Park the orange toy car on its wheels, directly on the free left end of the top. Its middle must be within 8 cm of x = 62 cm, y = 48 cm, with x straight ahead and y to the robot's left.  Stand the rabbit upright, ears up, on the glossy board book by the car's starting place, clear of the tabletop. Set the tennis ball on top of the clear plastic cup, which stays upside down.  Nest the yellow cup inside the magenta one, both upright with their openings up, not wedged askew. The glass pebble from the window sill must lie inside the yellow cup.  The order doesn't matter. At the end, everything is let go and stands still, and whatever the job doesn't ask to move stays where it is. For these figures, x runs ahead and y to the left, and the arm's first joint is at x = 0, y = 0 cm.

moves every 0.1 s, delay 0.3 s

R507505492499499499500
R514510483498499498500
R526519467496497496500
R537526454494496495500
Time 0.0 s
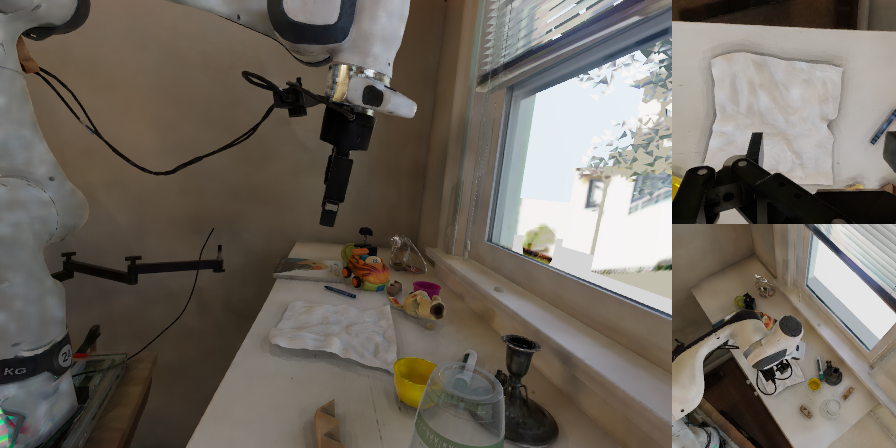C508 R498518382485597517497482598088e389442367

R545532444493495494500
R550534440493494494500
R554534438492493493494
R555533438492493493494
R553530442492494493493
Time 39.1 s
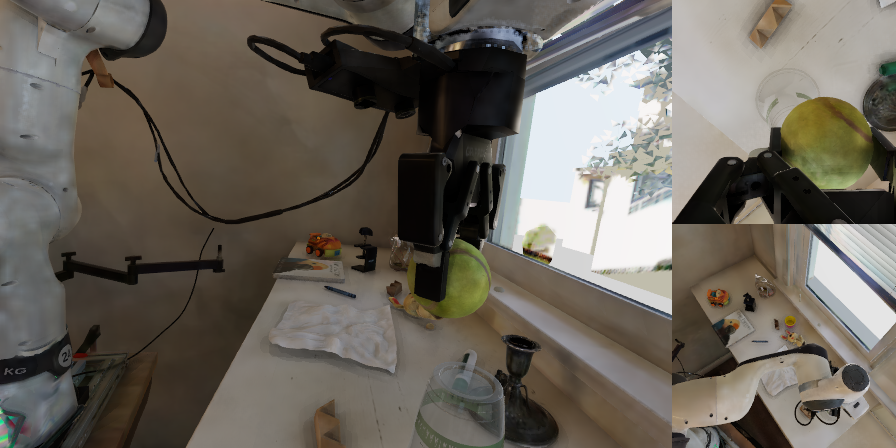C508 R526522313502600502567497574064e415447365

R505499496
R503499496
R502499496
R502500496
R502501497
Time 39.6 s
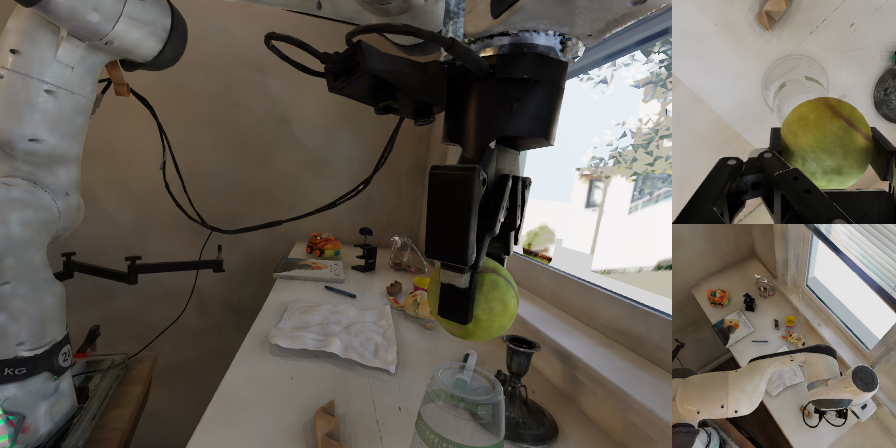C508 R528523311500600500567499574064e421450366

R501501498
hold
hold
hold
hold
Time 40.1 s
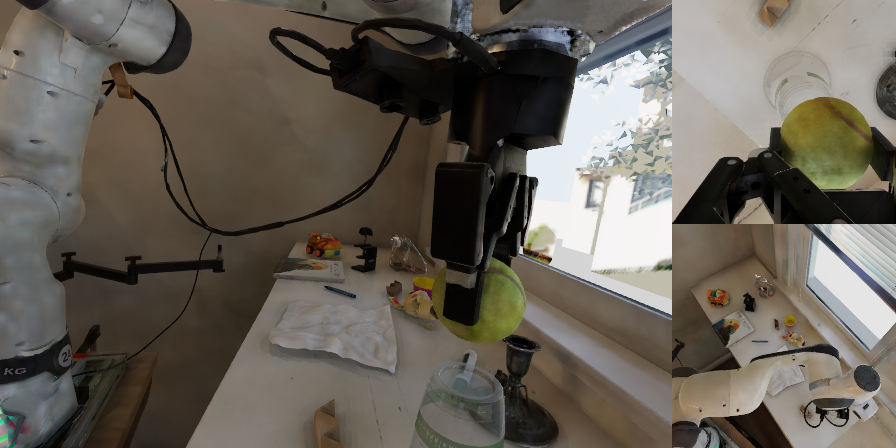C508 R529523310500600500567500574064e422451366

hold
R498510499
R497520498
R497526498
R499528498
R501522499
R502514499
R502508500
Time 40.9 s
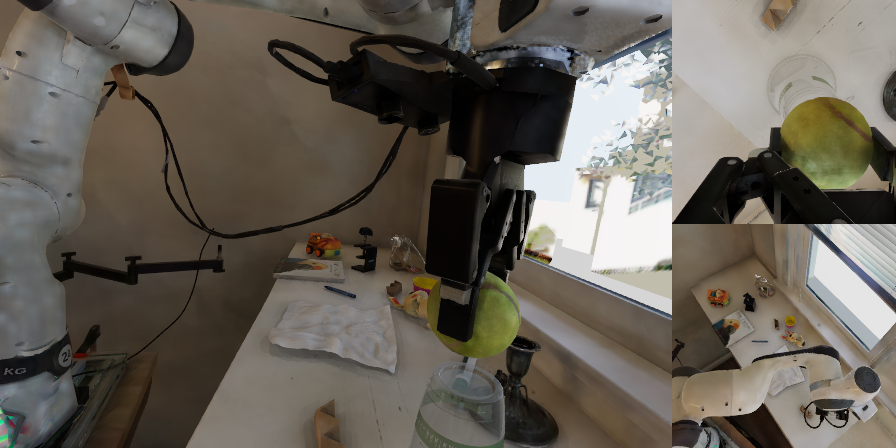C508 R528528310498600500568501574064e423451366

R502505500
R502505500
R502505500
R501504501
R500502503
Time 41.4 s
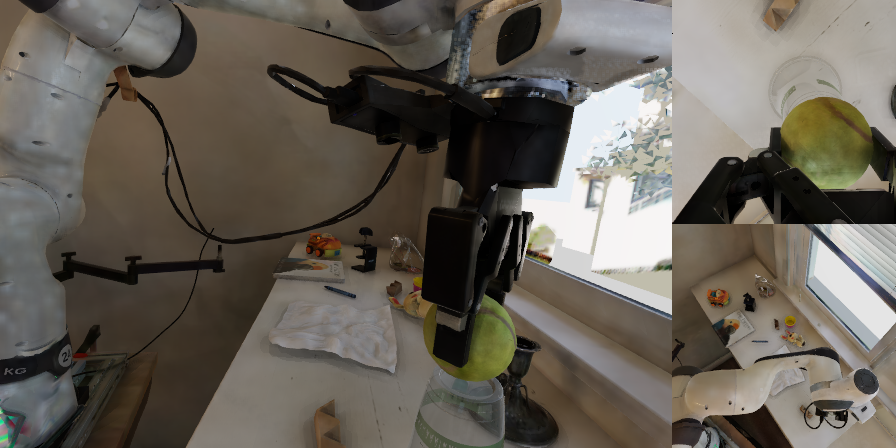C508 R528530309498600500568502574064e424451366

R499500504
R499498505
R499498504
R500498503
hold
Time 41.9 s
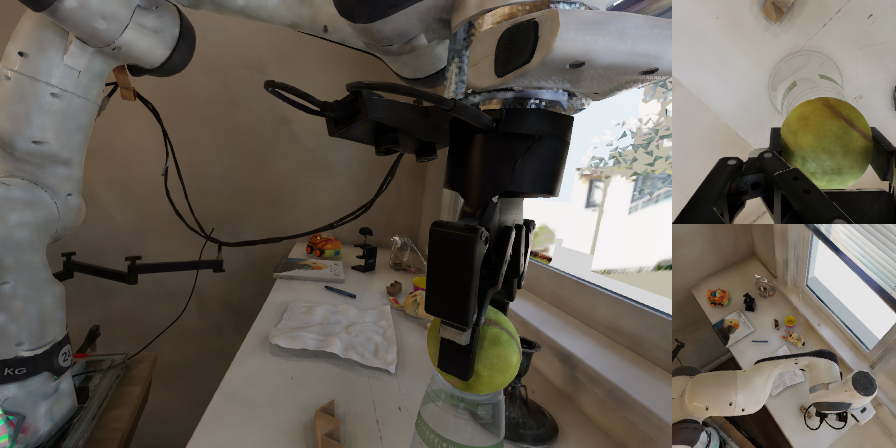C508 R528532309500600500567500574064e423451366

hold
hold
hold
R500501498
R500501498
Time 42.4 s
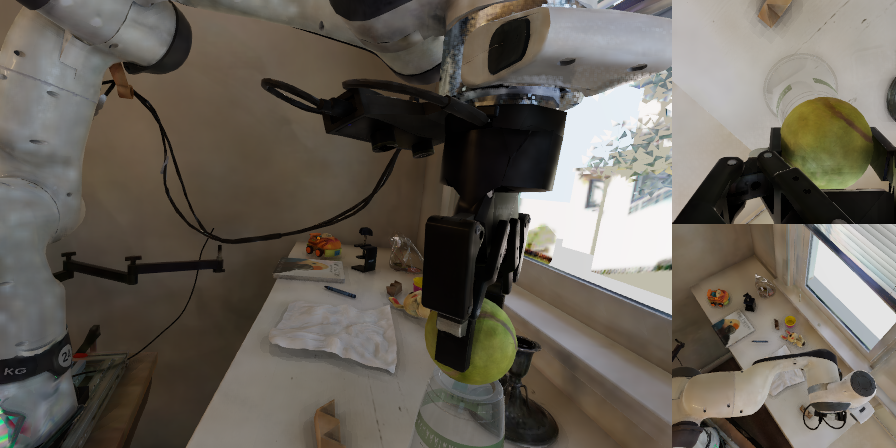C508 R528531310500600501567499574064e422451366

R500501498
R500501498
R500501498
R500501498
R500500498499501501523
R500500498499501501523
R500500498500501501523
R500500499500501500517
R500500499500501500508
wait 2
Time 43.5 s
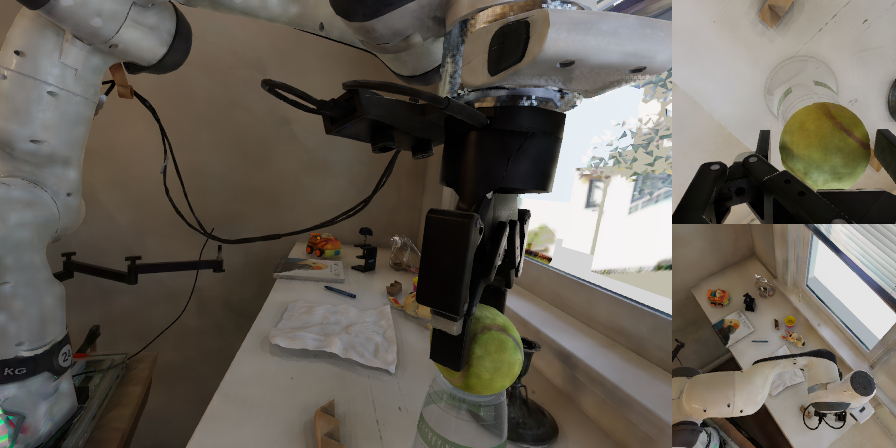C508 R528531310500600500567500574087e422451366

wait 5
R501487499
R501475500
R500452500
R498434502
R506445520499495499491
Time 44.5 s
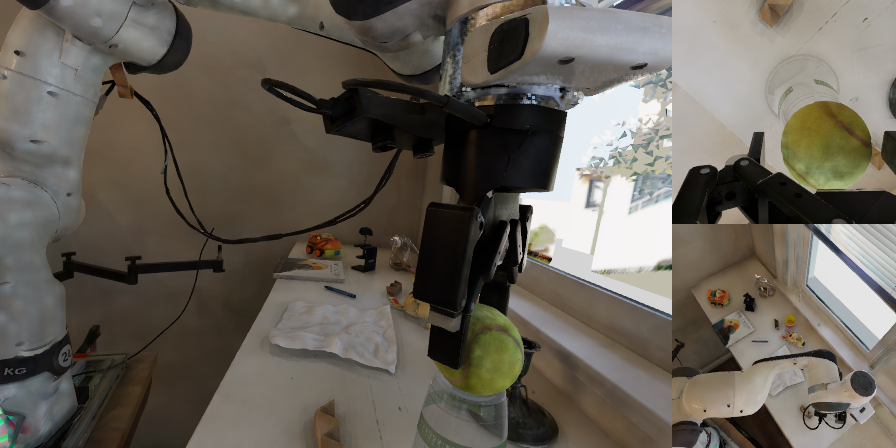C508 R529530309501600500568500574087e422450366

R516463539497491497492
R525488559496489497489
R531505573497490498500
R536513577497492497493
R536518575497493496500
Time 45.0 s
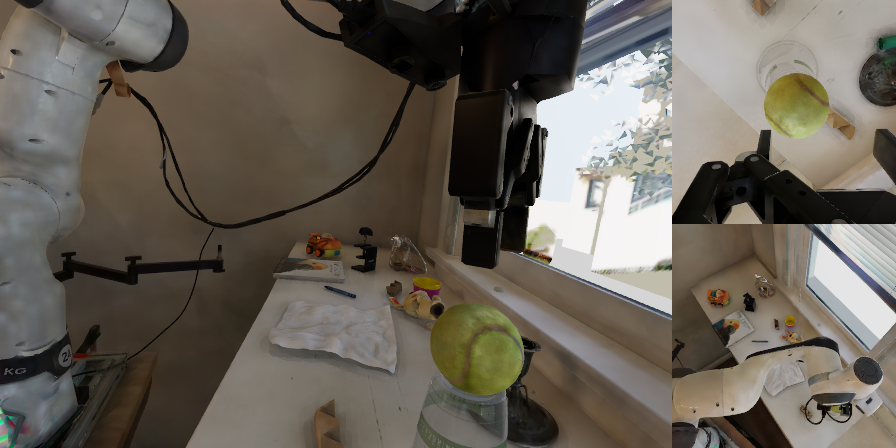C508 R534513316504600497563500578078e421450367

R536520571497492496491
R536520570497491495494
R536520569497491495490
R537519570496491494495
R538517570496491494490
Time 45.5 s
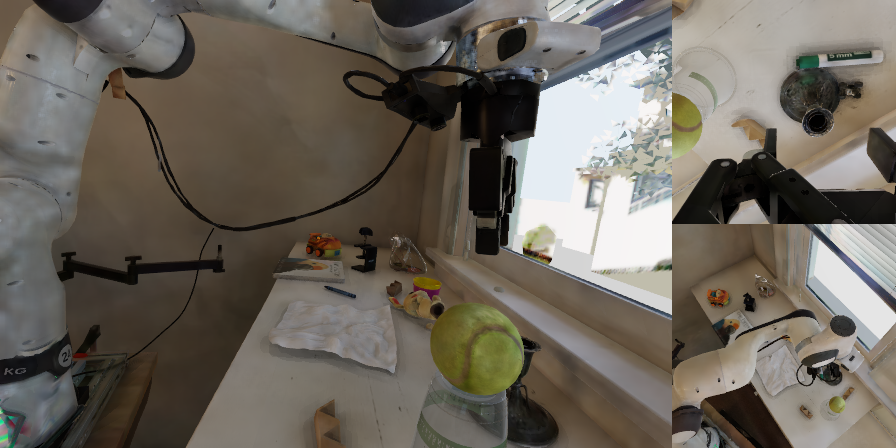C508 R548519346509599494554500584065e424451374

R540516570496491494494
R541515570496491494490
R543515569496491494495
R542514565497491494491
R541513561497492495500
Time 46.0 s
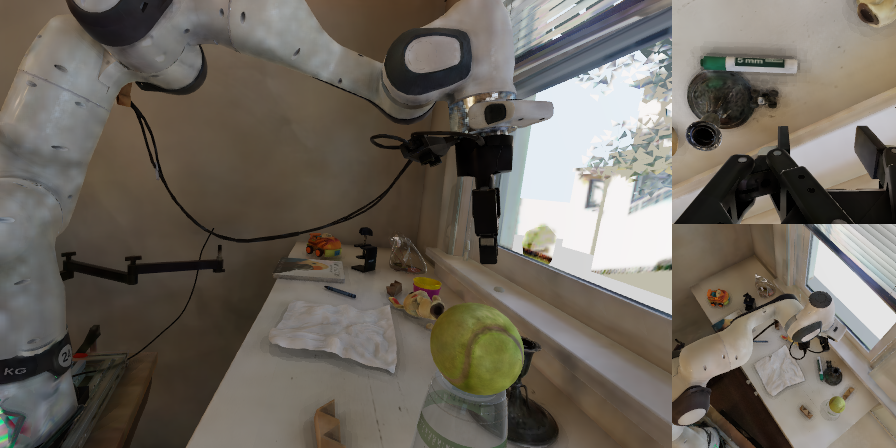C508 R562526374518598492544499590053e430456382

R534510548498494496495
R528507537499495496500
R520502522499497497500
R512499512
R507496507
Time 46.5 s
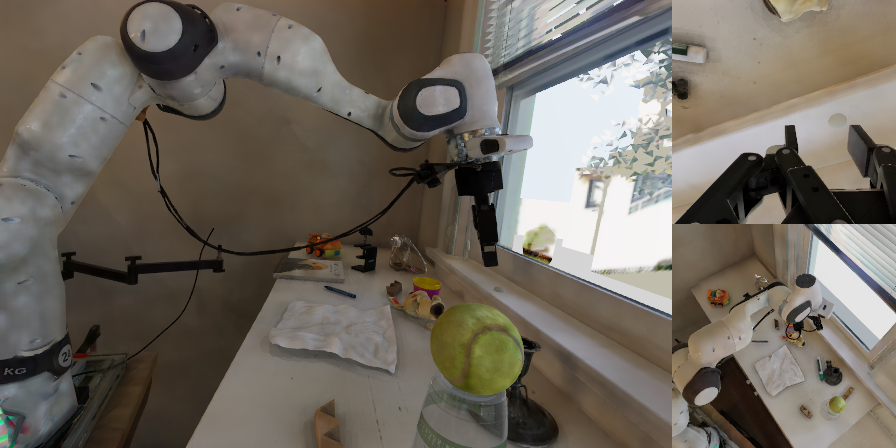C508 R573532395524597490534501594043e437463390

R505496505
R503496504
R503497503
R502499503
R501500502
